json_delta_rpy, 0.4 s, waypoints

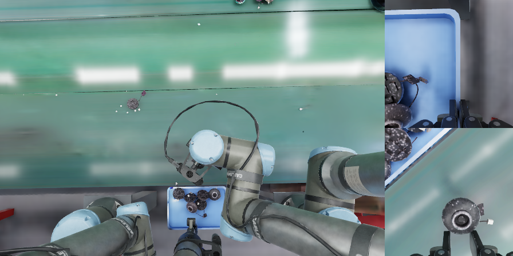R 207 -12 16, 0 0 -100, 61 79 0, 25. L -40 30 -22, 16 -10 -98, -99 0 -17, 6. Camera 143 16 862, 19 1 -98, -2 -100 -2

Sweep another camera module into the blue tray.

{"right": {"position": {"x": -44.8, "y": 35.2, "z": 0.0}, "rotation": {"roll": 0.0, "pitch": 0.1, "yaw": 16.2}}, "left": {"position": {"x": -0.1, "y": 0.1, "z": 0.0}, "rotation": {"roll": 0.0, "pitch": -0.1, "yaw": 0.0}, "grip": 0.00}}
